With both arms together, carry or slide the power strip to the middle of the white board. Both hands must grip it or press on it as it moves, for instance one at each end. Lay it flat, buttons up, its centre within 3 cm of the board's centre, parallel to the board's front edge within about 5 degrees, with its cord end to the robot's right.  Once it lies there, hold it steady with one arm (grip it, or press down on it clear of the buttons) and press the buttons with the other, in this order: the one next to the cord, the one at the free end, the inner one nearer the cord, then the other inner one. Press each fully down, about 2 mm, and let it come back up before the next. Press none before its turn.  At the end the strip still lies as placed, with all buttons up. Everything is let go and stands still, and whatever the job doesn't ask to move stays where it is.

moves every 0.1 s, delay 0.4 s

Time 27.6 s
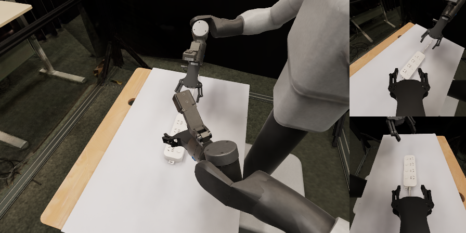C551 R515645389479564426404500527072e604599461 L504631345469562572592500539071e576571237

done
